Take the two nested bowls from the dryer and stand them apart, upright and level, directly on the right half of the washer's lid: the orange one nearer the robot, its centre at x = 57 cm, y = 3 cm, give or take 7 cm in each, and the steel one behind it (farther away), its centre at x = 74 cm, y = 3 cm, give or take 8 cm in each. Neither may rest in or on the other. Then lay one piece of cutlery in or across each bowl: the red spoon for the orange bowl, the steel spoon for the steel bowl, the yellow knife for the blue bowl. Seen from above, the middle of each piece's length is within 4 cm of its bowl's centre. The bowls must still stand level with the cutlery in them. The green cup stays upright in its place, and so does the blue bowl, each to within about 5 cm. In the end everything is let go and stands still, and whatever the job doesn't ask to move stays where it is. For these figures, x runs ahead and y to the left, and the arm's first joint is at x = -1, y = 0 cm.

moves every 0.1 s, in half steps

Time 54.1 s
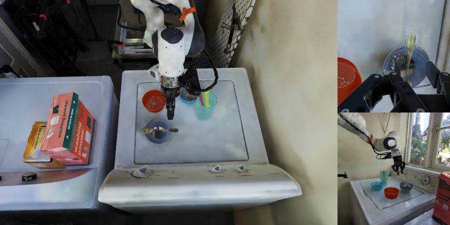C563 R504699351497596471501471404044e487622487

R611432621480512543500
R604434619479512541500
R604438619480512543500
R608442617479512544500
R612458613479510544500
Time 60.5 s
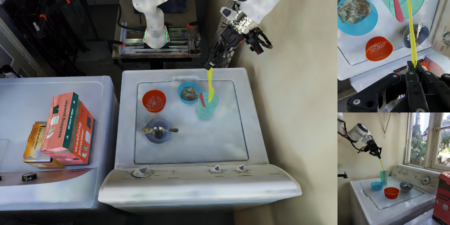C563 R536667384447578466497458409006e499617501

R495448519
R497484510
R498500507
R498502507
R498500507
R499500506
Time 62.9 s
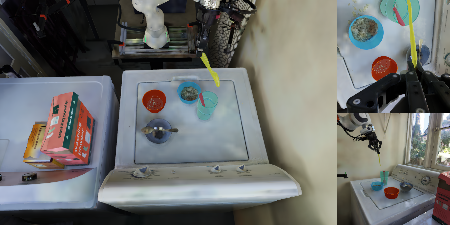C563 R528657391487591461491460409006e480609522

R440602534492474433494
R439624529492474433494
R438634525492476433494
R440636521490476435494
R445632520488476436494
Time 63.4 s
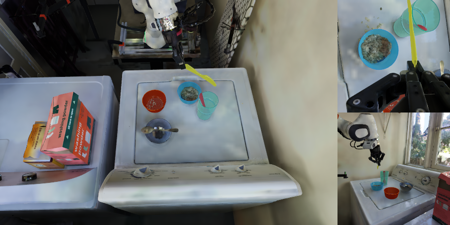C563 R514683395537585461487463408006e462610533

R447628516488476436494
R453620511488480441494
R458612505488482449494
R475594497489488466494
R489578489488494481494
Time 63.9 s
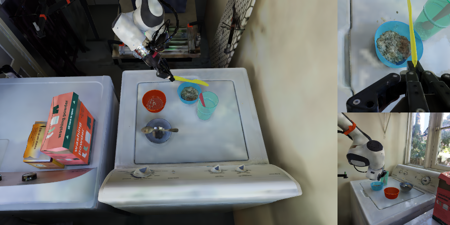C563 R505710400567566466485467407006e447615525

R498562481488498494494
R502554476490500500494
R498538474490500503494
R489528473491502505494
R484510469491502505494
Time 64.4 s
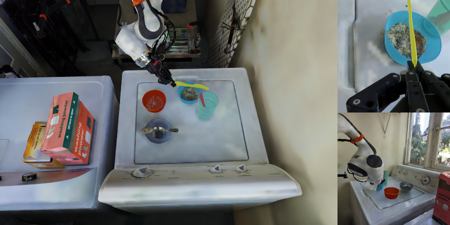C563 R508722401570563467486467407006e443617517

R481496469491504505494
R481486469489504506494
R483482468489504506494
R484482469489504506494
R484482469491502505494
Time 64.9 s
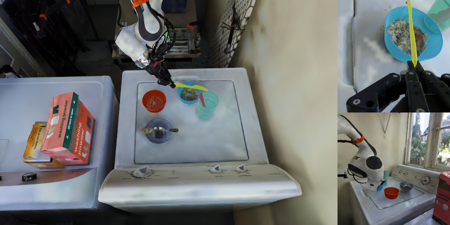C563 R507723400570563466486466407006e443617516

R486482473492502503494
R491482479495502504494
R493490485497502502525
R498496494500500503525
R500500500501500502524
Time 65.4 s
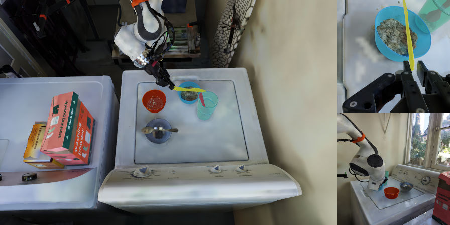C563 R505720397569563463485463408022e443617516

R501504502501500502514
R500504503
R500504503
hold
hold
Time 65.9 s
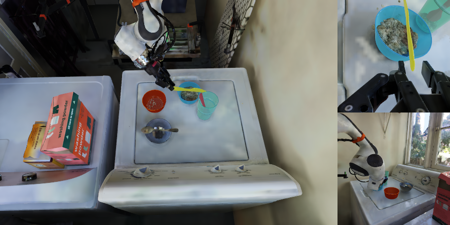C563 R505721397568563463485463408031e444617516

hold
hold
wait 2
R485478509
R468456517
R487420503511508511500
